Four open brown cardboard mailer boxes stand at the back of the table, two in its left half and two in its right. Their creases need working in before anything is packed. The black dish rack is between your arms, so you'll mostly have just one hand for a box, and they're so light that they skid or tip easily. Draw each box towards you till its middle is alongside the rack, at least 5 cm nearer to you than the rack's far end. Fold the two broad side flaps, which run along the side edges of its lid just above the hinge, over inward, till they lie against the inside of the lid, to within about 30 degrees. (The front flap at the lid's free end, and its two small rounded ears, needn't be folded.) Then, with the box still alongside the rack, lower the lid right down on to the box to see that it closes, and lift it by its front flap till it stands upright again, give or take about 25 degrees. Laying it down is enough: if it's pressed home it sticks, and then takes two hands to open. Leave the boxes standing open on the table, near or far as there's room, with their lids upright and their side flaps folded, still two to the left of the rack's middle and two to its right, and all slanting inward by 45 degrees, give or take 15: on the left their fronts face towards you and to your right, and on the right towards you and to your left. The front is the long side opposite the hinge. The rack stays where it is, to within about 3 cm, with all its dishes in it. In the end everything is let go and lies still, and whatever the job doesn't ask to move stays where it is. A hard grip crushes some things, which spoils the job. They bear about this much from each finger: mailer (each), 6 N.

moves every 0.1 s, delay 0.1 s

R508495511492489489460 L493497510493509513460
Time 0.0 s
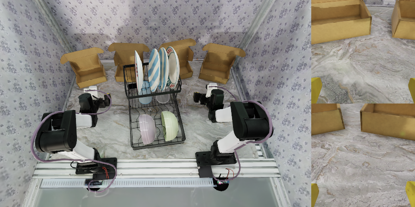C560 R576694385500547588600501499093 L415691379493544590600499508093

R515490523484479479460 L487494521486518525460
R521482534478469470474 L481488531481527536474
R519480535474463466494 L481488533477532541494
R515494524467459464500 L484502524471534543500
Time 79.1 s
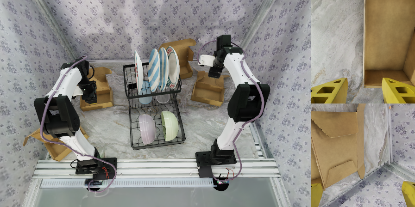C560 R585663409515584553521445581085 L416680365498600504479496598038

R487535519485500504500 L504492531521531529508
R483551520481500505500 L507488532523535530500
R481558519479500505500 L508485532523536529500
R478554519481499505500 L508484533523536529500
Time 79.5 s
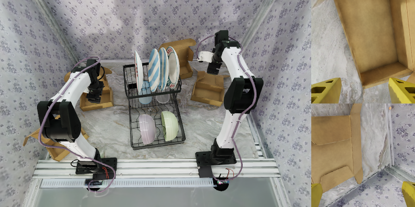C560 R584669418514588545524453585085 L421679370477595522517481597049

R478545519486499505500 L511483534524537529500
R480540516489499504500 L513481535525537528500
R483538507491499504500 L515477535526538528500
R486537502492498504500 L517474536527538527500
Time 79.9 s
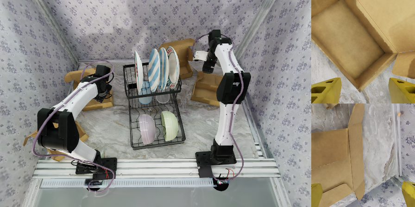C560 R582676427513591540526458587085 L426679374469583547557477579049

R487537496492498504500 L519472535527539527500
R488539496492498504500 L522470534528540527500
R488542495492498504500 L518481524521540530500
R489542496494498503500 L514491514515540532500
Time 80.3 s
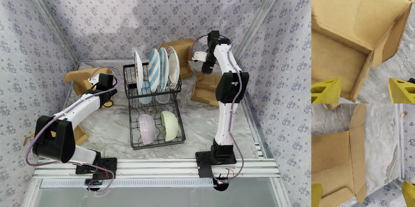C560 R581678426513592537526460588085 L430679378474568569587486547049

R490540497495498503500 L510490512512529524500
R491535498496498503500 L509485513511519514500
R492528498497498503500 L509478516512511505500
R492527495496498503500 L508479514511507501500
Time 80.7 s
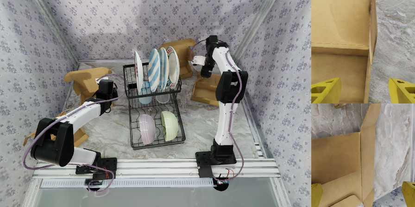C560 R581685425513593535526463589085 L431681378477563574596505526049

R492525494496498503500 L507482511510505499500
R491519496497498503500 L507482511510504498500
R491514498498497503500 L505484510510503498500
R490512499498497503500 L504488508508502498500
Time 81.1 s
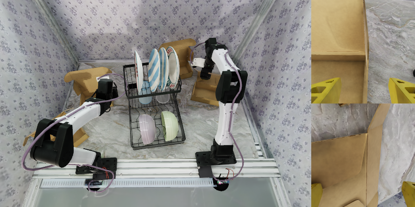C560 R581688424513594533526465590085 L432678380479559578597505523049

R494504496499497503500 L503493506505501498500
R496495494499497502500 L501495504503500498500
R501485494500498501500 L500497503
R503474495502498501500 L499498501
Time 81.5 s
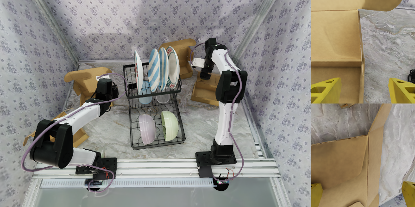C560 R581689423512594533526465590085 L433677381481556581598503521049

R506465496504498500500
R509458499506498500500
R506465499505498500500
R503477498502498500500
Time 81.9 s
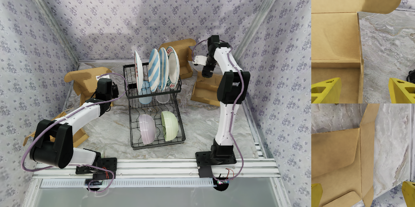C560 R584680424513592538526460588085 L433676381481556581598502521049

R499489496
R498495495498497501500
R498497495498497501500
R498497496499497501500
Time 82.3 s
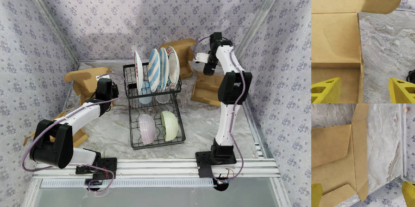C560 R584678424513591538526460588085 L433676381481556581598502521049

R498497497
R499496498
R500496499
R500496499
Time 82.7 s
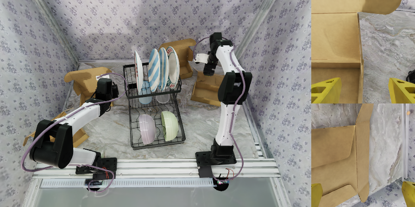C560 R583678423511592537524461589085 L433676381481556581598502521049

R500497500
R500498500
hold
hold
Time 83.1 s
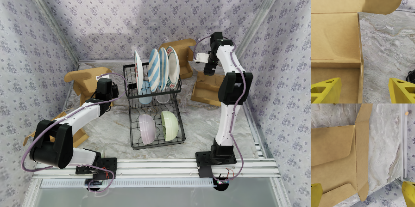C560 R583677423511592538524460589085 L433676381481556581598502521049

hold
hold
hold
hold
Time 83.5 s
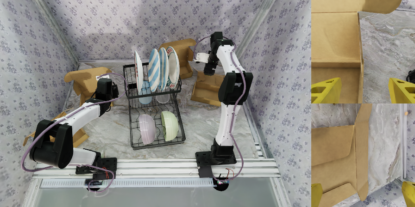C560 R583677423511592538524460589085 L433676381481556581598502521049

hold
hold
hold
R503496505509511512475 L498500508501499501500
R506490511519521524475 L496502515501497501500
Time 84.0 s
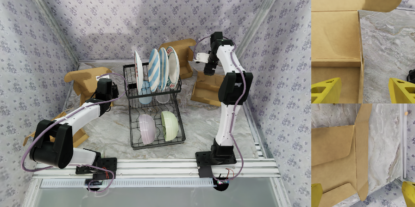C560 R583677423510592538525460588079 L433677381481556580598502521049

R514487507524532531487 L494503523501496501500
R519482507526538534500 L491504528501494501500
R519481507526540534500 L488505529501493501500
R517483508526540535500 L487504529502493501500
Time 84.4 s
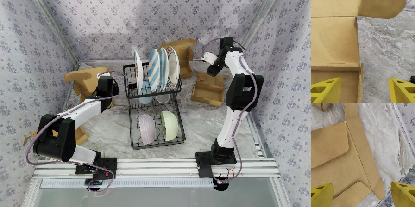C560 R591676418500586551564461566061 L432678386479558579597503523049

R514489507524539537500 L488502526502494501500
R513493505522539539500 L489502522503494502500
R512495506517535544500 L490501519503495502500
R512495507514531548500 L491502519503495502500
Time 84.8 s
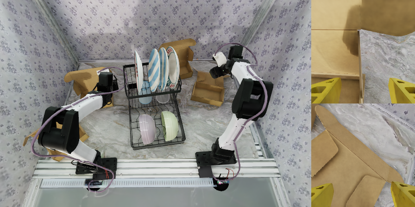C560 R596677415496578562591478534061 L430678391477558578597503526049

R515494511514528550500 L491501517503495501467
R517495512514526550500 L492501514503496501467
R517497513514525549500 L493500510503496501482
R518499514514524549500 L493501510503496501500
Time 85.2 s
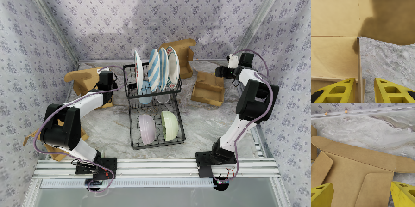C560 R603679414485568572598520502061 L430679393476558578596503527017

R516508512511523547500 L493501510503496501500
R515517510508523547500 L493501510503497501500
R510527508504516537500 L494500508503497501500
R506532507501510527500 L496498505502498501500
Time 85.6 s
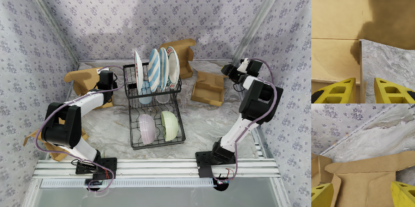C560 R611681414478553582575563479061 L428680394474557578595504529017

R502528508502504518500 L499497503
R501525508503502513500 L500498502
R500530505502501512500
R501536502499502511500 L501503499
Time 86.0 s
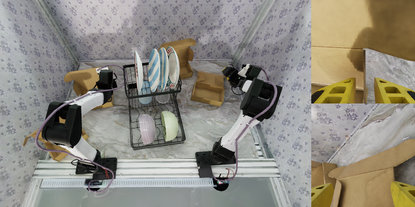C560 R611686415474549583564573476061 L428678395472555579595504531017

R500531501499501509500 L501502499
R500523501499501506500 L501502499
R500515503501500504500 L501502499
R500513503
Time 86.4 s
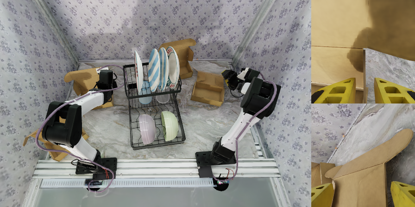C560 R611691414473549583559576474061 L428679395472555579595504531017

R500514503
R500515502
R500515501
R500509500
